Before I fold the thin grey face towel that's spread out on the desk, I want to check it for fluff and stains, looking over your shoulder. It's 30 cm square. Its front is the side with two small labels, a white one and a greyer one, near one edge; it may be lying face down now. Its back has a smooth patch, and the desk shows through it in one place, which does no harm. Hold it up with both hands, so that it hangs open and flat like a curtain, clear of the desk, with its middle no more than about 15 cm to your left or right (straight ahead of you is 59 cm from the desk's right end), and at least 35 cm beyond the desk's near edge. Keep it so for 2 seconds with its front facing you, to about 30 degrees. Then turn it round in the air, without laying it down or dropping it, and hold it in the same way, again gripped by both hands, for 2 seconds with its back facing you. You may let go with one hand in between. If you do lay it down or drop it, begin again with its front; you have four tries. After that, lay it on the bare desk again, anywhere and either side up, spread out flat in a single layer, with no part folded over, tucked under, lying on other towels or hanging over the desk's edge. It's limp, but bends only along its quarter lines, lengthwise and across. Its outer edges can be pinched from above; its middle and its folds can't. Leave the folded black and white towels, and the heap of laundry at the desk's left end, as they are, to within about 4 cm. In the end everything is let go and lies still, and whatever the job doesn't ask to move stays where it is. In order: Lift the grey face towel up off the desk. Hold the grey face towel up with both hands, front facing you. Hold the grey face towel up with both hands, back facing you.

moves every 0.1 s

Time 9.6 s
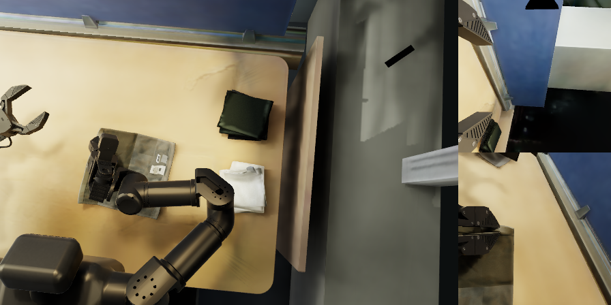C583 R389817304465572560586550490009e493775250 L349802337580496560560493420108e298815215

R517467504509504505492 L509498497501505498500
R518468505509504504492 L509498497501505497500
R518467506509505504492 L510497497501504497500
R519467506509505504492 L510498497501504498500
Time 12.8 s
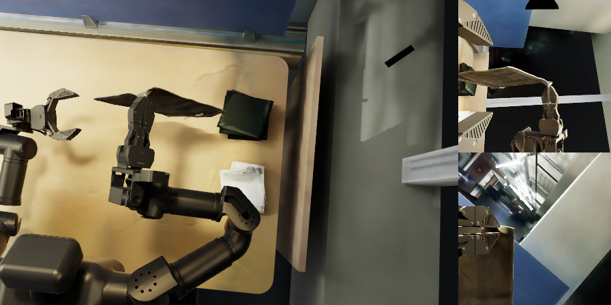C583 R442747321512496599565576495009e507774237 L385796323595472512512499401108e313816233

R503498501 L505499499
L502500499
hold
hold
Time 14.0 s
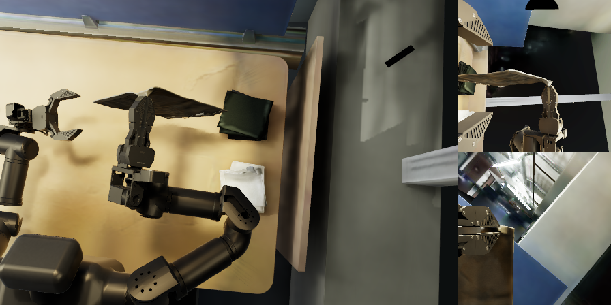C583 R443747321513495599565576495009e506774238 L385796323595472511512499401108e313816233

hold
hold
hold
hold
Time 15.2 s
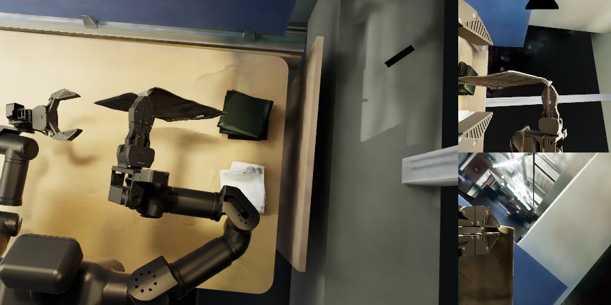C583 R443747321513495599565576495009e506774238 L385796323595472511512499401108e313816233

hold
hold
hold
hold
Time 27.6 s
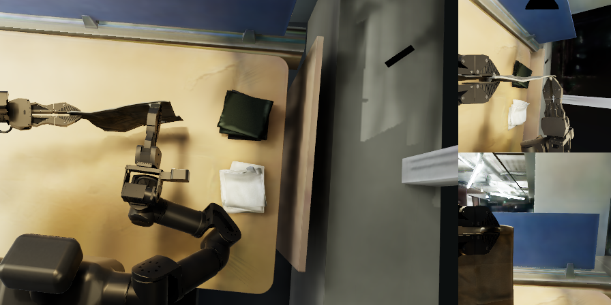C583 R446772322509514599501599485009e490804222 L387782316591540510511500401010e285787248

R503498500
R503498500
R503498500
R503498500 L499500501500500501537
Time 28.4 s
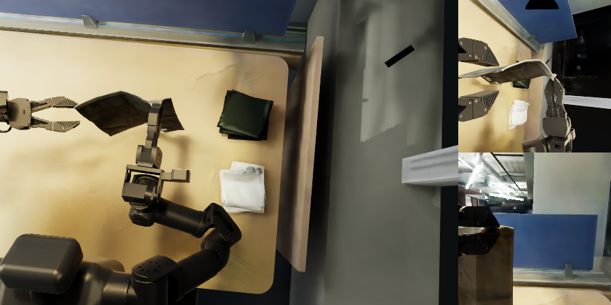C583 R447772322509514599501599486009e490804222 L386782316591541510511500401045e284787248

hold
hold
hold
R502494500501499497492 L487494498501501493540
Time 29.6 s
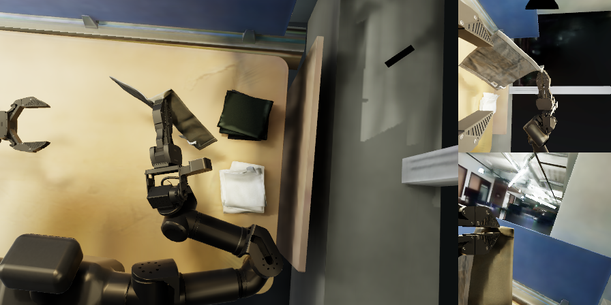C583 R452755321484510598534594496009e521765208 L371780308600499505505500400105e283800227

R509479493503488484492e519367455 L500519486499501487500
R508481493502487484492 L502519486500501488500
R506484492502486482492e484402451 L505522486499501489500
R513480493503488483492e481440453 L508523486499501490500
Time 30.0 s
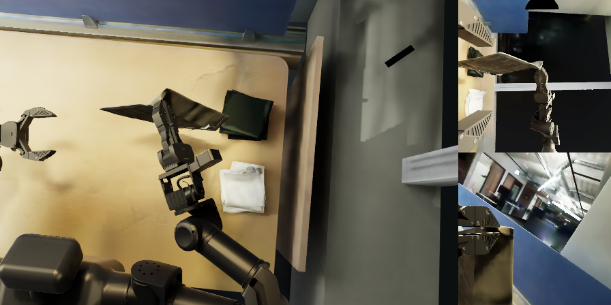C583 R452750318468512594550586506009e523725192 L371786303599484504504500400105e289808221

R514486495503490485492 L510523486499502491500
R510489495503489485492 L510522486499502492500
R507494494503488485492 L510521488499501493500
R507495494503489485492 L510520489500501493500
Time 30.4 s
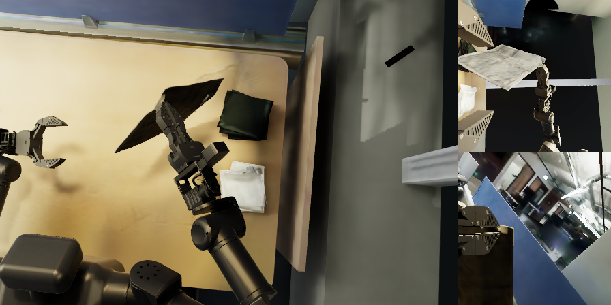C583 R455746315453517587567571522009e517712181 L376795297596471501502501400105e298815216

R506499494503489485492 L510517490500501494500
R503498493504489485492e495494494 L509516491499501495500
R502501492504489485492e497496495 L507513492499500497500
R500501491505489486492 L506511494499500497500
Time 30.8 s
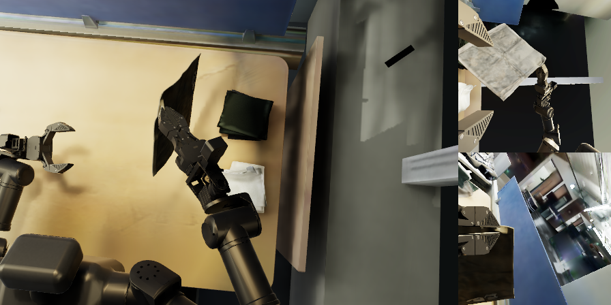C583 R455747312443524579575553538009e514709178 L379800294594465501501500400105e303818214

R500502491506490485492 L504507496
R499504490506490485492 L504506497
R498506489507490486492 L502503498
R497507489507491486492 L501502498
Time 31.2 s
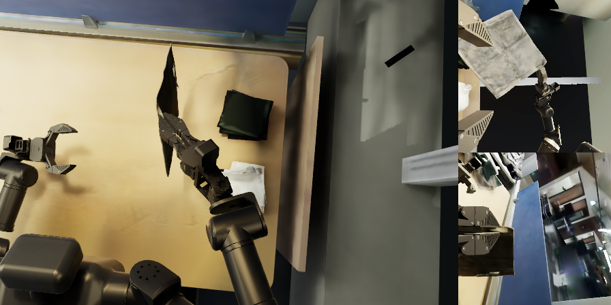C583 R454748307438529573578531554009e513707176 L380801294593463501501500400105e305819213

R496506488508492486492 L500502498
R494504486509491486492 L500502498
R493503485510491486492
R493501486510492486492
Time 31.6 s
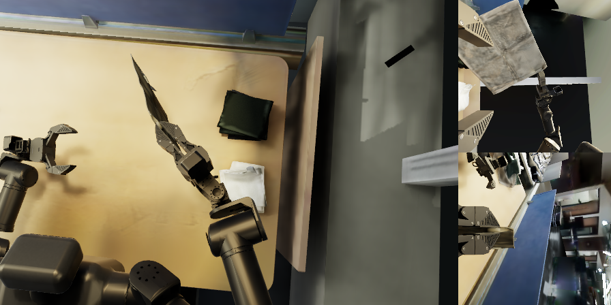C583 R452750302435533569574506567009e511706173 L380801293593463501501500400105e305819213

R491499485510492487492
R491497485510492487492e498505488
R491496484510492487492e498506487
R490493484511492487492
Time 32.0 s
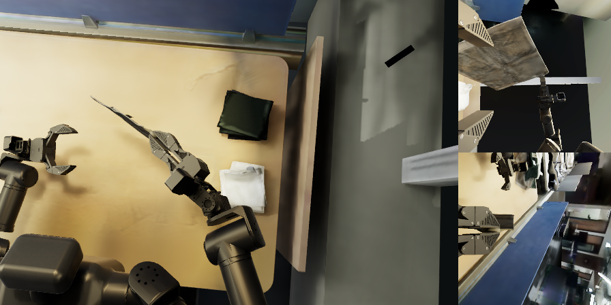C583 R449749295434535566564481574009e510708169 L380802293593463501501500400105e305819213

R490493485510492488492
R491494487508493490492
R495496492505496494492
R495498493504497495492
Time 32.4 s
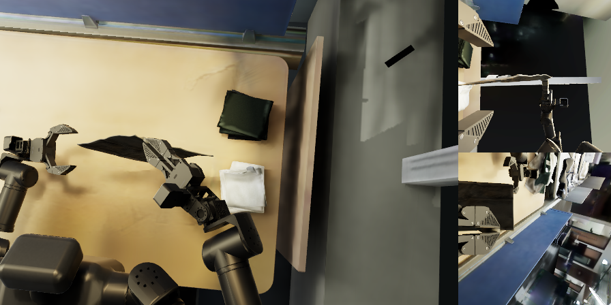C583 R446747291433537565555466576009e508708165 L380802293593463501501500400105e305819213

R495498493504497495492
R495498493504497495492
R495498493504497495492
R495499493503497495492
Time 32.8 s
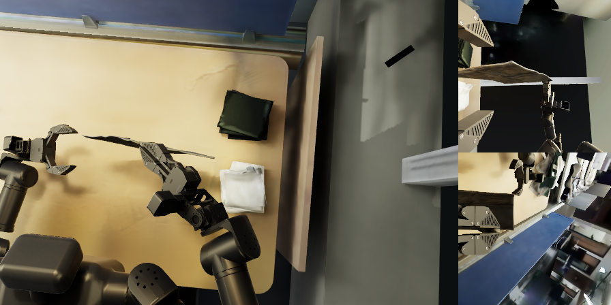C583 R444746288433538564549457576009e507708163 L380802293593463501501500400105e305819213

R496499495502498497492
R496499496502498497492
R496499496502498497492
R498499497
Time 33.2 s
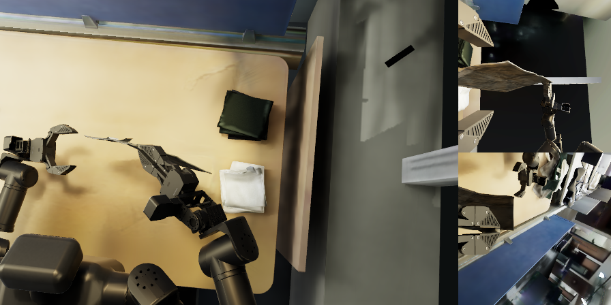C583 R443746287433539563545454576009e507708162 L380802293593463501501500400105e305819213

R499499498
hold
hold
hold
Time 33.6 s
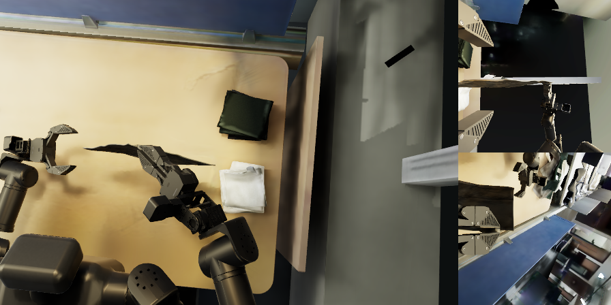C583 R443746287433539563545453576009e507708161 L380802293593463501501500400105e305819213

hold
hold
hold
hold
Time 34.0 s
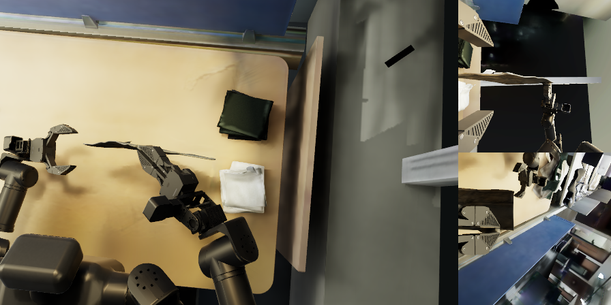C583 R443746287433539563545453576009e507708161 L380802293593463501501500400105e305819213

hold
hold
hold
hold
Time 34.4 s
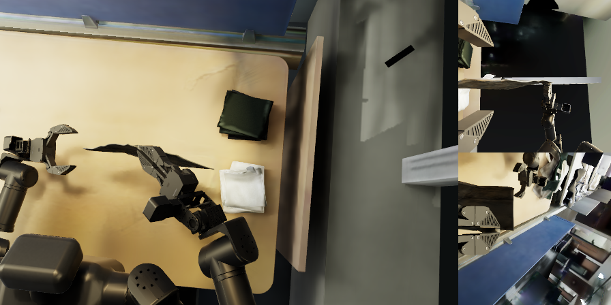C583 R443746286433539563545453576009e507708161 L380802293593463501501500400105e305819213

hold
hold
hold
hold
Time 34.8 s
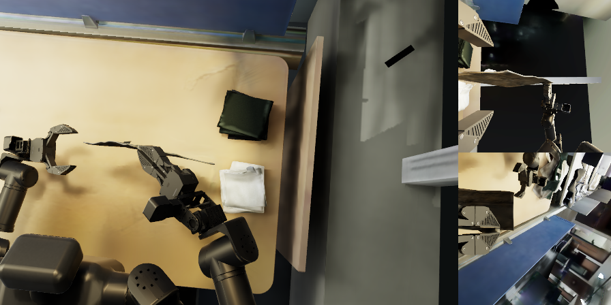C583 R443746286433539563545453576009e507708161 L380802293593463501501500400105e305819213

hold
hold
hold
hold
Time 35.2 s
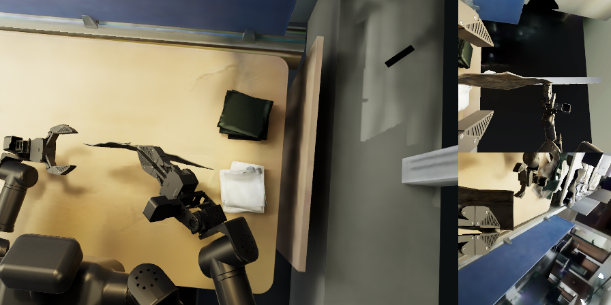C583 R443746286433539563545453576009e507708161 L380802293593463501501500400105e305819213

hold
hold
hold
hold
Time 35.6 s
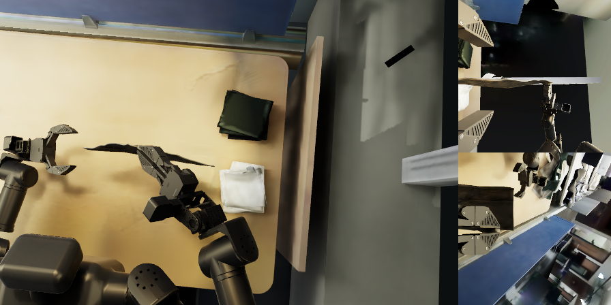C583 R443746286433539563545453576009e507708161 L380802293593463501501500400105e305819213

hold
hold
hold
hold
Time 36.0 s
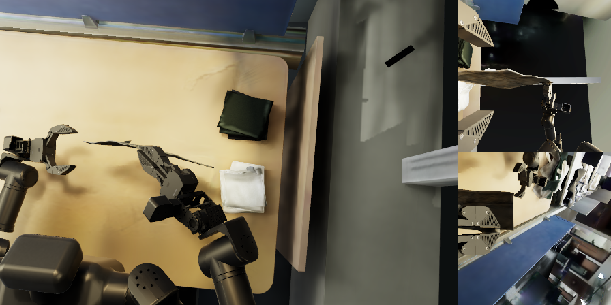C583 R443746286433539563545453576009e507708161 L380802293593463501501500400105e305819213

hold
hold
hold
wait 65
L512495501500500499490
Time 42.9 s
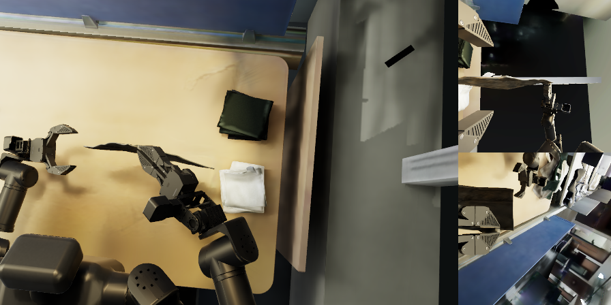C583 R443746286433539563545453576009e507708161 L381802293593463501501500400104e306819213

L522491502500501499490
L524489501501501499492
L518491501
L515493500500500500495
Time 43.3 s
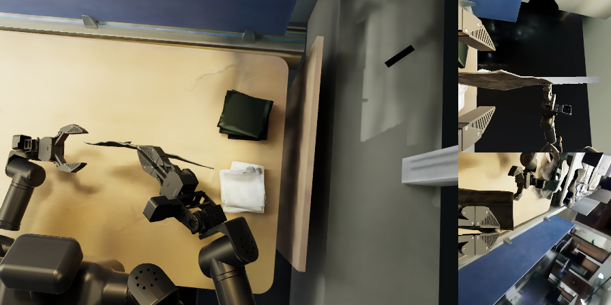C583 R443746286433539563545453576009e507708161 L389798294593462501501500400095e309820214

L512494500
L510495500
L508496500
L508496500
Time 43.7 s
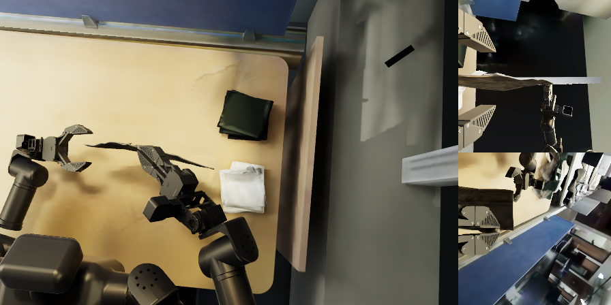C583 R443746286433539563545453576009e507708161 L393797294593463501501500400091e310820215

L508496500
L508496500
L506496501
L503497501500501500460
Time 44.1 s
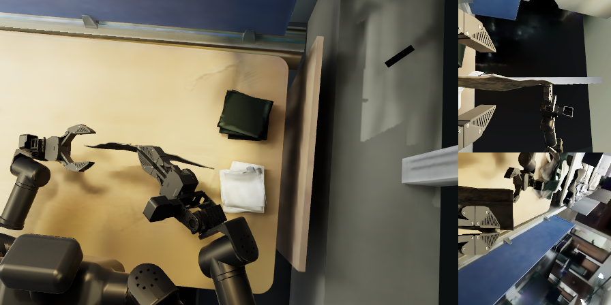C583 R443746286433539563545453576009e507708161 L395796294593462501501500400088e311821215

L501499501500501500460
L501499500500500500460
L501499500500500500460
L500500500500500500460
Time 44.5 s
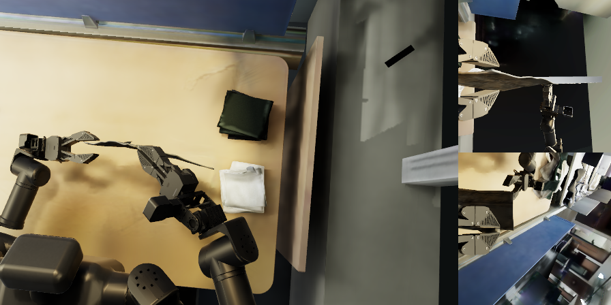C583 R443746286433539563545453576009e507708161 L395795294593462500500500400036e311821216

L500500500500500500460
L500500500500500500472
L500500500500500500488
L500500500500500500492
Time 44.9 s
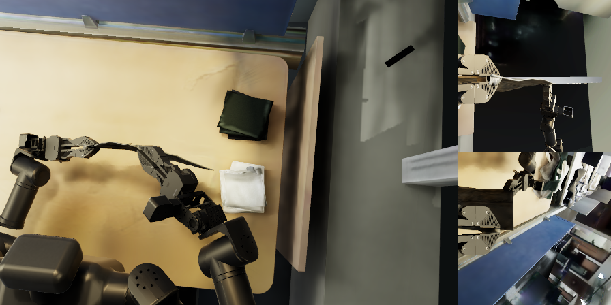C583 R443746286433539563545453576009e507708161 L395796294593462500500500400009e311821216

L500500500500500500492
L500500500500500500492
hold
hold
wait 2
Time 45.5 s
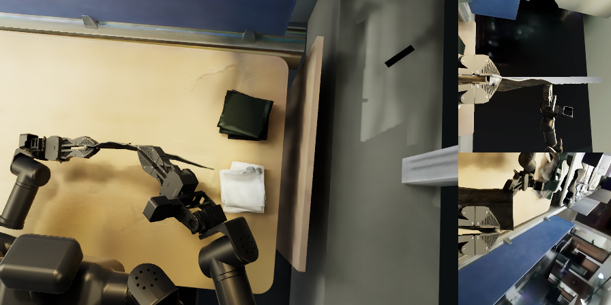C583 R443746286433539563545453576009e507709162 L395796294593463500500500400009e309820216

R498502501500499506492 L489492498500500505492
R496505501499497512492 L479485497500500511492
R497509502498497516492 L471480496502500515492
R498512501498498517492 L471479494502500517492
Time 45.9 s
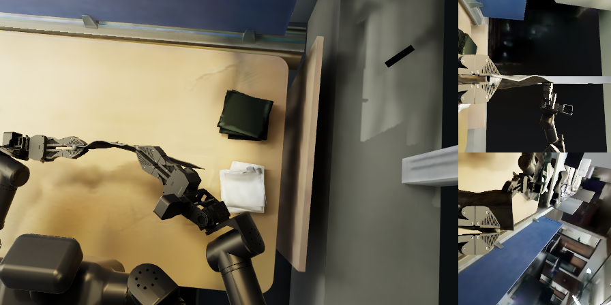C583 R441748287425528560549462579009e512714166 L387790293598478500500499400009e297814215

R498517501497498518492 L472481495501499517492
R498521501497498518492 L473483494501500517492
R498526502498498517492 L476486494501500518492
R498529501498498518492 L478487496501499518492
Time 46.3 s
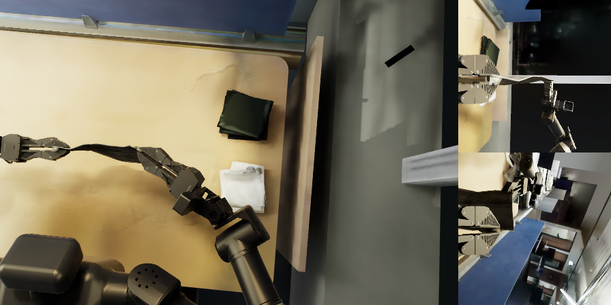C583 R440756287418510557553476581009e519724174 L377783290600503500500499400009e280800216

R498533501497497518492 L481490495501500517492
R498536501497497518492 L483493495501500517492
R498535502498498516492 L487495496501500515492
R498532501498498512492 L491497497501499512492
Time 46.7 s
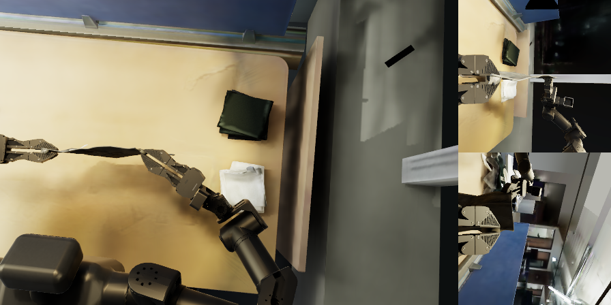C583 R439768287416492553554490584009e525738186 L371781288597525500500499400009e270788217

R498526501498499509492 L494498498501499510492
R499519501499499507492 L496498498501500507492
R499515500499499506492 L497498499501500505492
R499514500499499504492 L498499500501500505492
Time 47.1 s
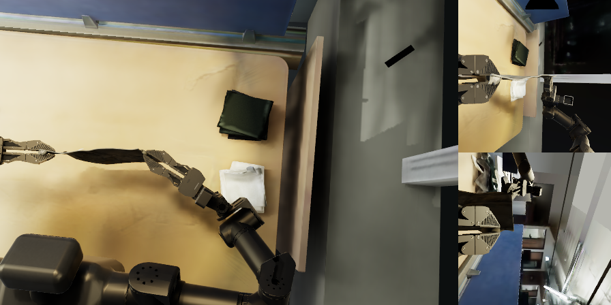C583 R438775287416484552553496585009e526747193 L369781287594534500500500400009e267782218

R499512500499499503492 L498499500501500504492
R499510500500500503492 L499499500500500503492
R499509500500500503492 L499500500500500503492
R499510500499500503492 L499500500501500503492
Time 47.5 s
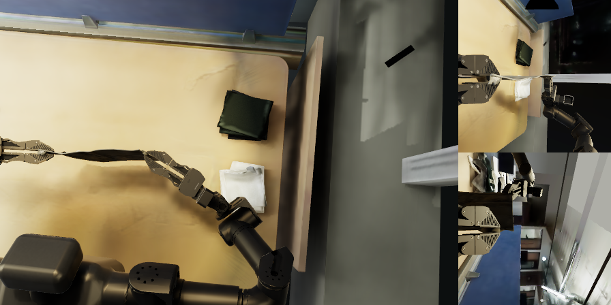C583 R438778287417481552553498585009e526751196 L369781287592538500500500400009e266780220

R500509500499499503492 L499500499501500503492
R500508500
R500505501
R500502500
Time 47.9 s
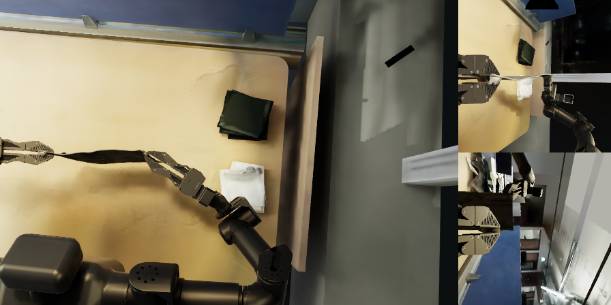C583 R438780287416479551552499585009e526753197 L368781286592540500500500400009e266778220

hold
hold
hold
hold
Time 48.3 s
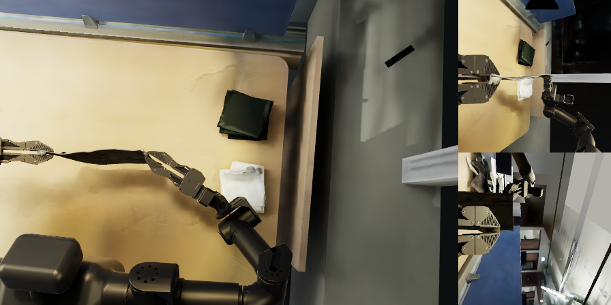C583 R438780287416479551552499585009e526753197 L368781287592540500500500400009e266778220

hold
hold
hold
hold
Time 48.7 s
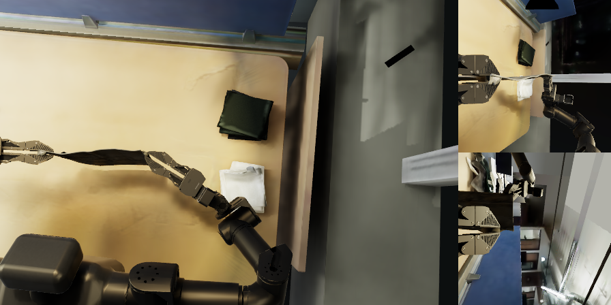C583 R438780287417479551552500585009e526753197 L368781287592540500500500400009e266778220

hold
hold
hold
hold
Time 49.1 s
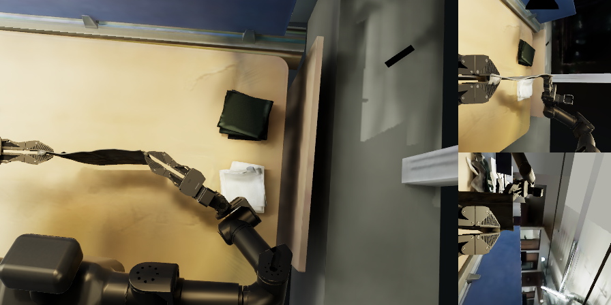C583 R438780287417479551552500585009e526753197 L368781287592540500500500400009e266778220

hold
hold
hold
hold
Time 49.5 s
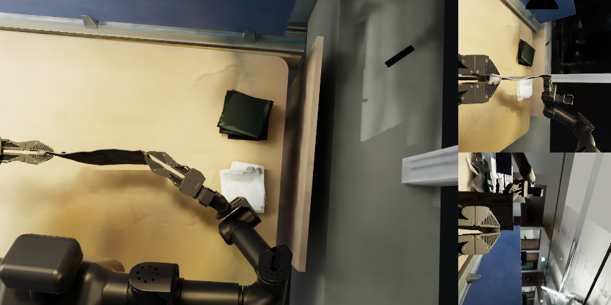C583 R438780287417479551552500585009e526753197 L368781287592540500500500400009e266778220

hold
hold
hold
hold
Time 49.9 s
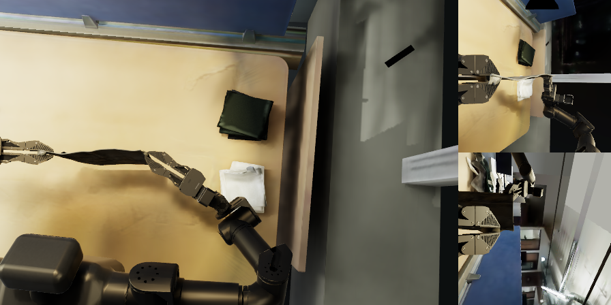C583 R438780287417479551552500585009e526753197 L368781287592540500500500400009e266778220

hold
hold
hold
hold
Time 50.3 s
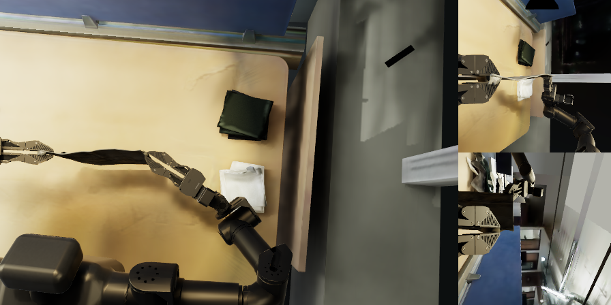C583 R438780287417479551552500585009e526754198 L368781287592540500500500400009e266779220

hold
R500515500500502501492 L499515500
R500530499500504501492 L499530500
R499540499499505500492 L500538498
